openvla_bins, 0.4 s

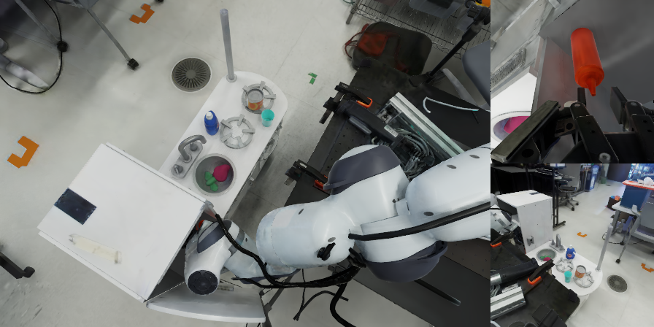R -151 215 995, -16 -16 97, -94 34 -10, 30. Camera 1060, 0 -28 -96

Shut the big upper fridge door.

157 130 106 98 145 137 88
